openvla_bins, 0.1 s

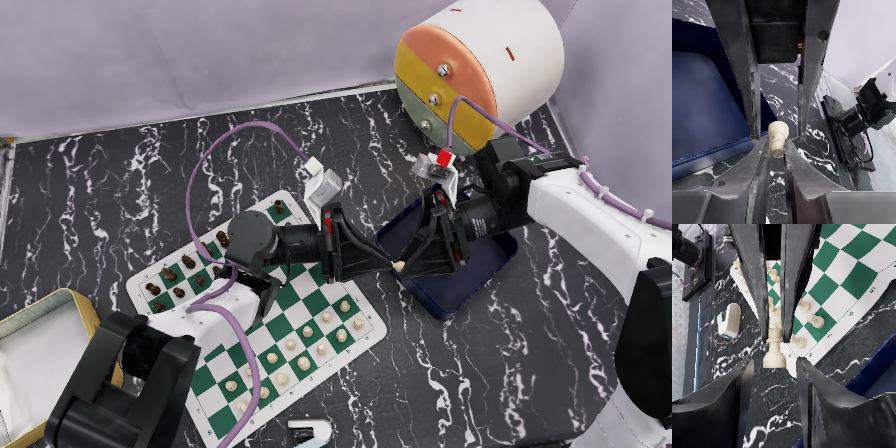R 103 56 650, -94 30 14, -1 -44 90, 33. L 68 50 647, 100 -9 -3, 1 45 -90, 10. Camera 754, 0 -40 -92

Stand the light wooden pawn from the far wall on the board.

132 126 128 127 132 128 92 122 128 127 129 126 130 0
